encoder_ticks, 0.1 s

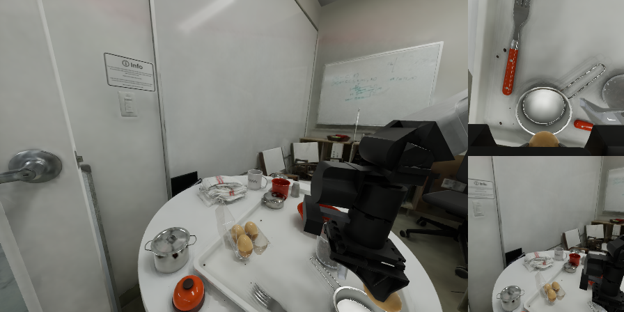R joints 29 132 96 -51 1 10, 349 199 109, 6 2 -100, 32 -95 1, 35. Camera 411 535 400, 62 -74 -25, -76 -64 2
2377,3547,3143,1469,2058,2166,35

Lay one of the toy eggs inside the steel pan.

2374,3589,3157,1503,2057,2163,31
